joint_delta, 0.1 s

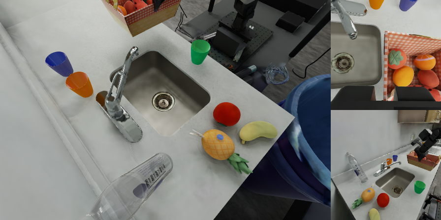R joints -18 104 100 -54 3 -19, 395 -155 198, 49 -22 -84, -5 -97 22, 3. Camera 757 289 515, -30 -33 -89, -74 67 0

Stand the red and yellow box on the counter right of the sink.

R458556547512462448497
